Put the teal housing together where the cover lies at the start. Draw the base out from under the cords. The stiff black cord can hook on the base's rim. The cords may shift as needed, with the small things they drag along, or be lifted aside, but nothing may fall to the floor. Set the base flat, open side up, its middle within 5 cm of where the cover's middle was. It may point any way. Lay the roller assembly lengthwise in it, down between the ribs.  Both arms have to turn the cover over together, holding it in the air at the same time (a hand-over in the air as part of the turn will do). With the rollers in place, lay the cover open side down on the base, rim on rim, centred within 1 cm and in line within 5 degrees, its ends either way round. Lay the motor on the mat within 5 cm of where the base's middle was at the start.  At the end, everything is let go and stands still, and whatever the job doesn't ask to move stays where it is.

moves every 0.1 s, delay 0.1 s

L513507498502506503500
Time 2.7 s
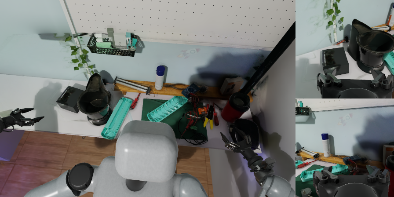C556 R607713347468526591594500533090e587728204 L355716368545559566583498445089e359703245

L527513496504511506500
L527514495503511505500e507490488
L528513495503511505495e506486488
L529518494503512506495
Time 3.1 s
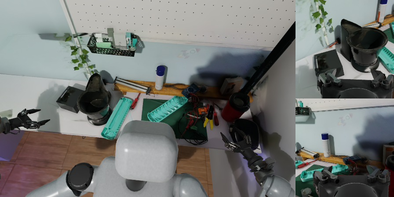C556 R607713347468526591594500533090e587728204 L364720366550559563575507434089e360702242

L528515495503511505500
L528514495503511505500
L530515495504512506500
L527514496503511505500e503495495
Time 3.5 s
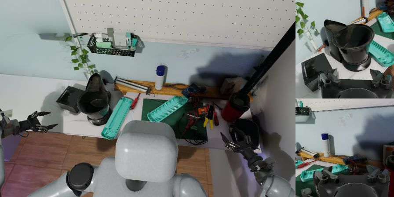C556 R607713347468526591594500533090e587728204 L375726364555560558562516424085e362702240

L527514495504511505495e503494495
L530516494504512506495
L527514494503511505500
L528513495503511505500
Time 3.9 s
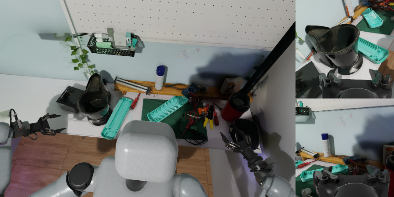C556 R607713347468526591594500533090e587728204 L386731361560561552548525416080e363701238

L530515495504512506500
L528514495503511505500
L528514495504511505495
L531515495505513506495
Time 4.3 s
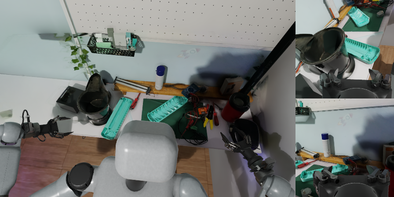C556 R607713347468526591594500533090e587728204 L396737359562563546532533411079e363701238

L528513495503511505500e499496502
L528513496503512505500e497495504
L531515495504514507500
L526512496503511505500
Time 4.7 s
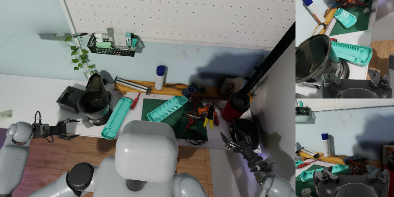C556 R607713347468526591594500533090e587728204 L407742357564566539514541410075e362701239

L527512497503511505495
L530515498505514507495
L525511497503511505500
L524511497503511505500
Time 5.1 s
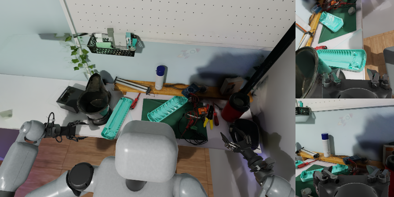C556 R607713347468526591594500533090e587728204 L418747356564569533495546411071e360701243

L528514499505514508500
L534515499506517509495
L533514500506517509495
L531514501505517509494
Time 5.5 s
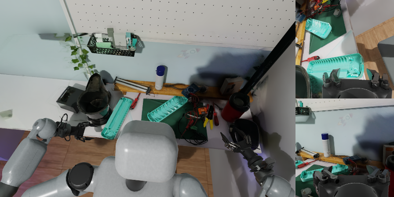C556 R607713347468526591594500533090e587728204 L428753356562574526473551419068e357701251

L530513502505517509500
L527512503506516509495e488505536
L525511504506516509500e490505538
L524509506506516509495
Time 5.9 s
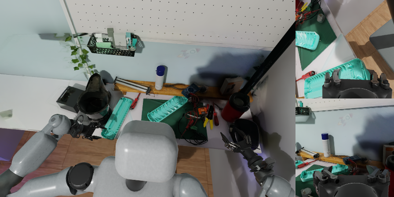C556 R607713347468526591594500533090e587728204 L439758357556580520449553432062e352702265

L522508508506516510500
L520507509506516510495
L518506511507516511500
L516506512507515511495
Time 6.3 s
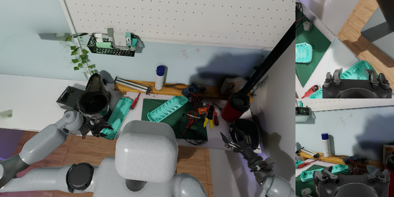C556 R607713347468526591594500533090e587728204 L447762360548586516428549451057e350702283

L515504513507515510500
L512503515507515510495
L510502518508515511500
L509501520508514511495
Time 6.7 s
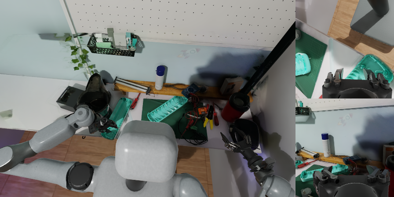C556 R607713347468526591594500533090e587728204 L452764365538591516413542473052e352702300

L508501520507514511500
L507501520507514511495
L507501520508514511500
L507501520508514511495
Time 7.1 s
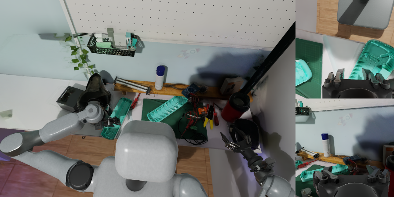C556 R607713347468526591594500533090e587728204 L455765373527594521404529496046e356702316

L508501520507514511500
L507501518506513510495e513487528
L505501515506511509500e511485521
L503501513505508507500
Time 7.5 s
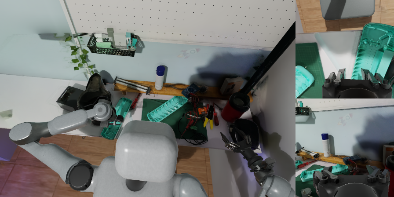C556 R607713347468526591594500533090e587728204 L458765381518595527403514517041e361699327

L503501506502505504500
L502501506502504503500
L502501507502504504500
L502501506502504504500e506485508
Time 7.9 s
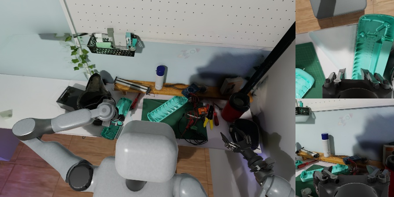C556 R607713347468526591594500533090e587728204 L460765384515594530404507526040e364697331

L502501505502504503500e505483505
L500500506502503503500
L501501505502503503500
L501500505502504503500
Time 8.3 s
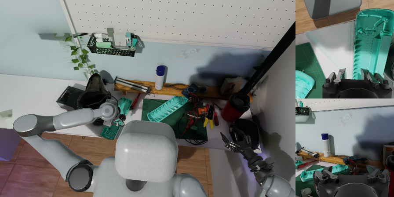C556 R607713347468526591594500533090e587728204 L461766386512594532405502531040e366693333

L501500503501503502500e504488503
L501500502e503488502
L499500502
hold
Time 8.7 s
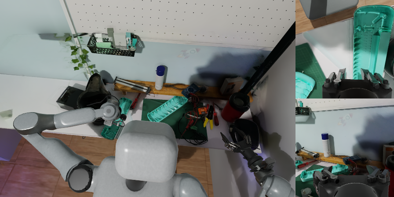C556 R607713347468526591594500533090e587728204 L461766387511594533406499534040e367690334

hold
hold
L501510504
L501520507
L501525505499499500500
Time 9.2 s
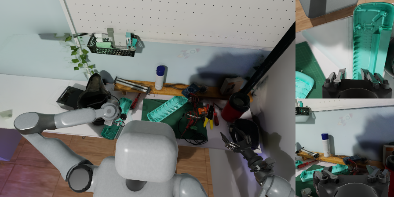C556 R607713347468526591594500533090e587728204 L461768388512593534406499534040e367690335

L501522505
L501518504e504499506
L500511502e503495503
L499507502
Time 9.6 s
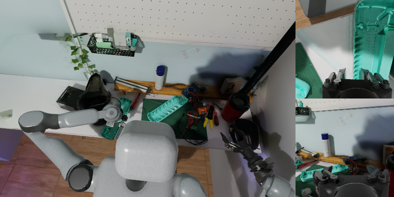C556 R607713347468526591594500533090e587728204 L462776390511594533406500533040e369692337

L500507503
L501508502
L501508501
L500507501499499500500
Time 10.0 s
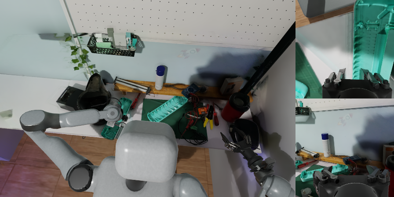C556 R607713347468526591594500533090e587728204 L462778391511593534406500533040e370692338

L500506501
L501506501
L501506501
L500505500e501495501
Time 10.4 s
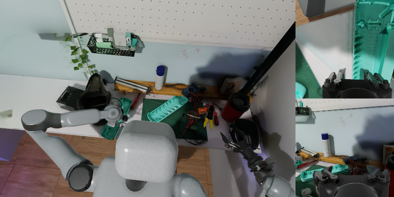C556 R607713347468526591594500533090e587728204 L462780392511594533405500532040e370693339

L500503500500500500460e501494500
L499500500500500500460
L500500500500500500472
L500500500500500500492
